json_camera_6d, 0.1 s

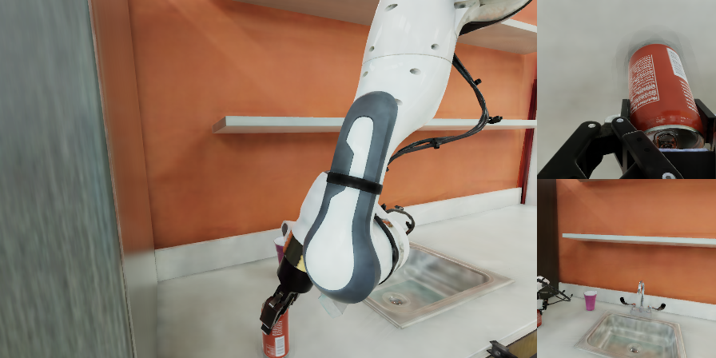R 12 296 545, -32 88 35, -54 13 -83, 58. Camera 438, -3 -99 -14
{"arm": {"position": [0.012, 0.296, 0.545], "rotation": [0.775, 0.458, -0.435, -0.544, 0.133, -0.829], "gripper": 0.058}}

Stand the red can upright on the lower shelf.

{"arm": {"position": [0.013, 0.287, 0.543], "rotation": [0.775, 0.458, -0.435, -0.544, 0.133, -0.829], "gripper": 0.018}}
